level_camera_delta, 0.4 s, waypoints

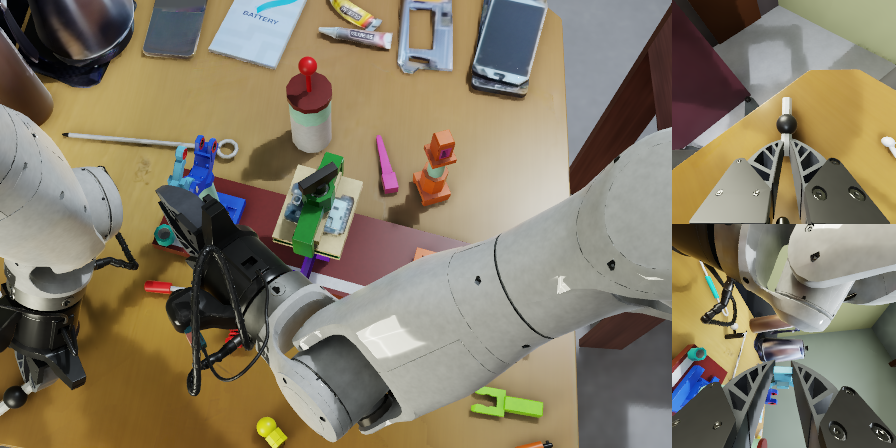R -163 648 316, -70 11 70, 3 -98 19, 20. L -343 820 167, -33 84 -42, -67 10 73, 12. Camera 834, 0 91 41, 100 0 0

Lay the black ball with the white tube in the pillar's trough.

R500500500500500500480 L506476495500500500488
